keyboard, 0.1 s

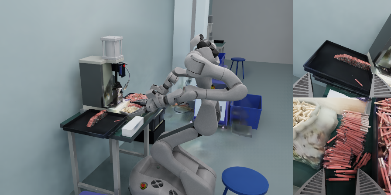R 14 833 2009, -57 82 8, 13 0 99, 62. L -90 645 1554, -86 38 35, 23 -33 92, 119. Camera 825, 0 34 94, 100 0 0

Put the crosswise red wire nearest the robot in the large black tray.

R> f2
